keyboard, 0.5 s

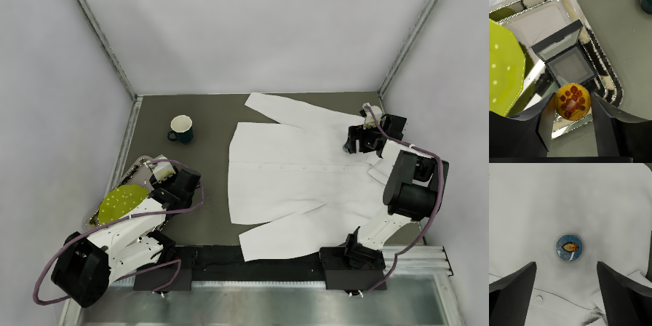R 402 868 589, -20 64 74, 97 2 24, 73. L -293 856 411, -52 50 69, 80 0 60, 42. Camera 949, -3 86 50, 100 3 0

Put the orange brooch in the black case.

L> a3 q1 x42
